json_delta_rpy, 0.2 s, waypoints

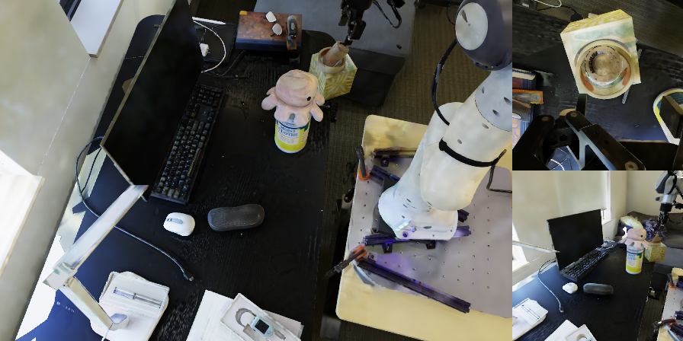R 269 -433 265, 12 5 -99, -34 94 1, 74. Camera 304 495 1161, 12 -42 -90, -97 -24 -1

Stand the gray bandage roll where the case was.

{"arm": {"position": {"x": -9.8, "y": -20.4, "z": -23.0}, "rotation": {"roll": -0.5, "pitch": -1.0, "yaw": 4.5}}}
